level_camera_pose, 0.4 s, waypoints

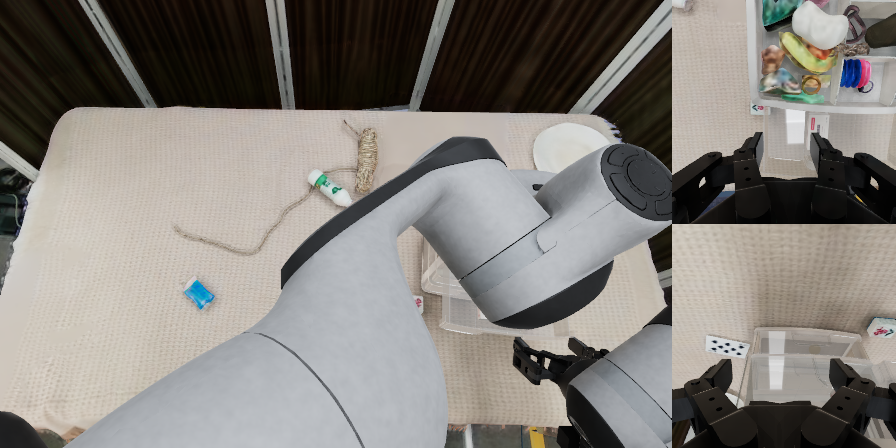R 360 700 65, -1 83 55, -100 -1 -1, 85. L 233 601 156, -2 100 3, 100 2 -8, 43. Camera 853, 2 93 37, 100 -2 0
R590675266499583555400499499085 L558650289498600503600502492043

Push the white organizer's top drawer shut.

R591676276499584555400500499085 L539643292500600499599500490043
